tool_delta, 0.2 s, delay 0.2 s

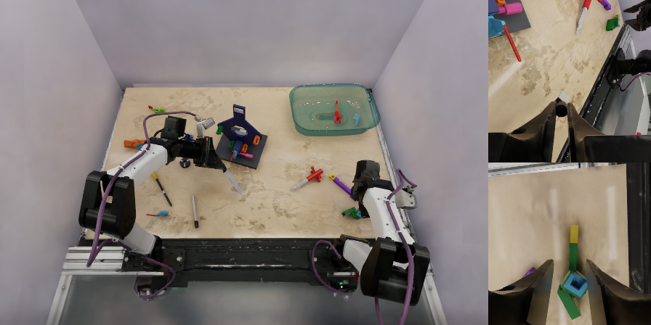R 439 888 312, 68 73 1, -7 8 -99, 38. L -74 815 441, 88 47 12, 47 -75 -46, 13. Camera 954, 0 87 48, 100 0 0

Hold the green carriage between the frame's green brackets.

R499502500499500500501 L500500500500500500487
